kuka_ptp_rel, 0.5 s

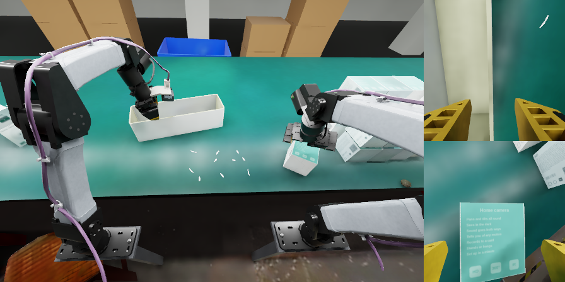R joints 5 75 53 -52 27 29, 266 -362 120, 28 -44 -85, -50 -83 26, 93. L joints -11 120 114 -79 13 64, 407 192 141, 4 -23 -97, -97 -24 2, 41. Camera -83 -2 546, 65 -4 -76, -3 -100 2

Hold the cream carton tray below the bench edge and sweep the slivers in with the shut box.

R: PTP_REL {A1 -2.45, A2 -1.03, A3 -5.15, A4 5.32, A5 -0.89, A6 -2.89}
L: PTP_REL {A1 0.17, A2 -0.13, A3 -5.91, A4 5.33, A5 0.13, A6 0.70}
L: GRIP(29.9)
